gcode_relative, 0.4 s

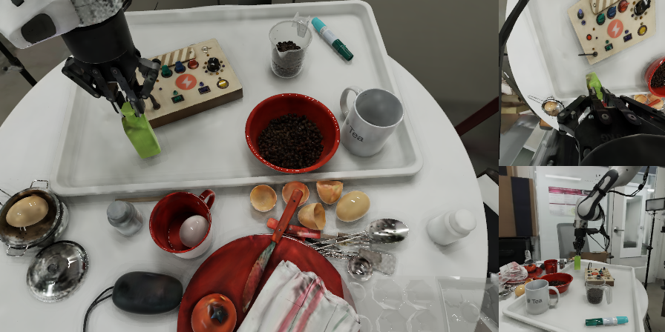R 684 -215 132, 10 0 -100, 5 100 0, 20. Camera 994 -33 546, -45 0 -89, 1 100 0

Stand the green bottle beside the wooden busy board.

G91 G1 X0.2 Y0.2 Z-10.8 A0.0 B0.0 C0.0 S0.0
